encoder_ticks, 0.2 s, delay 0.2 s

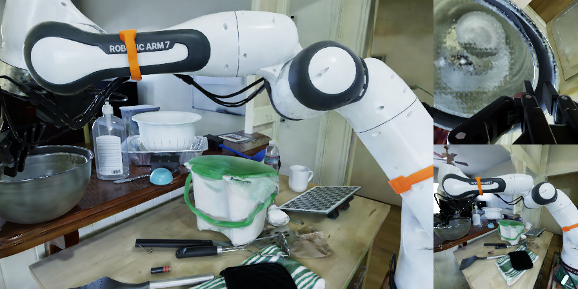R joints 22 40 28 -58 -24 114 3, 660 494 312, 32 17 -93, -66 74 -9, 19. Camera 7 617 518, 64 -72 -27, -74 -67 2
2295,2499,2364,1391,1770,3350,2086,19

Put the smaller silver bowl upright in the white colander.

2305,2532,2355,1398,1762,3381,2101,19
